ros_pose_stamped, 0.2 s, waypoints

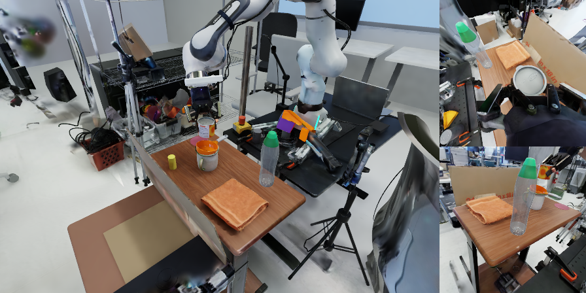R 593 -39 180, 24 65 -72, 93 -36 -1, 65. Camera 1000 608 642, -48 -66 -58, -81 59 0
pose: {position: {x: 0.5929, y: -0.0388, z: 0.1801}, orientation: {x: -0.766, y: -0.524, z: -0.304, w: 0.216}}
gripper: {position: 0.0649}

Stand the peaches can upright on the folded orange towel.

pose: {position: {x: 0.5921, y: 0.0019, z: 0.1794}, orientation: {x: -0.778, y: -0.512, z: -0.303, w: 0.200}}
gripper: {position: 0.0249}
